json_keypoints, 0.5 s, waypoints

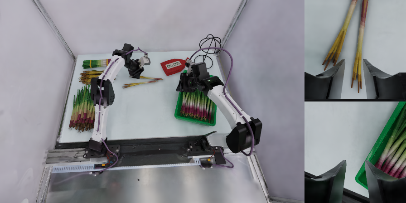R 299 -166 192, 54 37 -75, 17 -93 -34, 34. L 482 87 91, 13 -54 -83, -98 -22 0, 34. Camera -169 13 963, 45 -1 -89, -5 -100 -1
{"right": {"points": [233.4, -210.7, 282.0, 294.2, -140.7, 201.1, 303.2, -191.0, 182.6]}, "left": {"points": [467.5, 152.0, 190.5, 456.4, 81.1, 90.7, 508.6, 93.0, 90.8]}}

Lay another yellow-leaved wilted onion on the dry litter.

{"right": {"points": [233.2, -209.9, 282.1, 293.7, -139.9, 201.0, 302.8, -190.1, 182.5]}, "left": {"points": [466.2, 141.6, 168.8, 446.4, 69.2, 71.3, 500.0, 75.5, 70.7]}}
